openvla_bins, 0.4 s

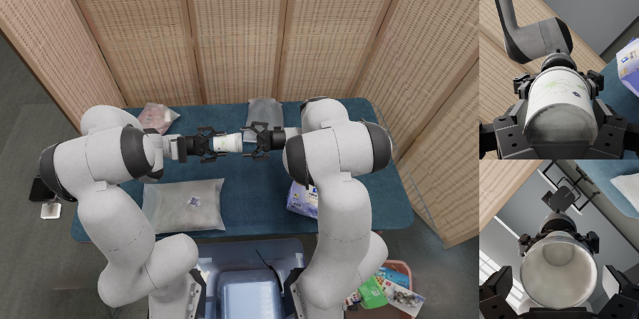R 10 -65 1081, -100 6 -3, 5 98 21, 85. L -59 -59 1076, 100 -6 3, 5 97 25, 62. Camera 1121, -1 -54 -84

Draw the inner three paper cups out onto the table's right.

127 128 127 128 128 128 255 128 128 128 128 128 128 186
